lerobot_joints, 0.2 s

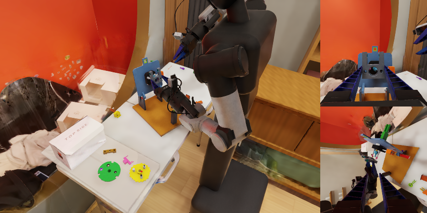R joints -95 -97 116 -130 -18 -16 43, 315 -101 300, 34 80 -49, 0 -53 -85, 35. L joints 20 8 -33 -102 9 -31 105, 350 29 243, 90 -35 26, -36 -93 2, 64. Camera -172 843 942, 38 -62 -68, -85 -53 0
{"right_j1.pos": -94.7, "right_j2.pos": -96.8, "right_j3.pos": 115.7, "right_j4.pos": -130.2, "right_j5.pos": -18.0, "right_j6.pos": -16.1, "right_j7.pos": 42.6, "right_grip.pos": 34, "left_j1.pos": 19.7, "left_j2.pos": 8.4, "left_j3.pos": -32.6, "left_j4.pos": -102.5, "left_j5.pos": 9.2, "left_j6.pos": -30.5, "left_j7.pos": 104.8, "left_grip.pos": 62}

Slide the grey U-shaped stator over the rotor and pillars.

{"right_j1.pos": -94.7, "right_j2.pos": -96.8, "right_j3.pos": 115.7, "right_j4.pos": -130.2, "right_j5.pos": -18.0, "right_j6.pos": -16.1, "right_j7.pos": 42.6, "right_grip.pos": 35, "left_j1.pos": 18.8, "left_j2.pos": 6.5, "left_j3.pos": -33.0, "left_j4.pos": -100.8, "left_j5.pos": 8.8, "left_j6.pos": -30.7, "left_j7.pos": 105.6, "left_grip.pos": 22}
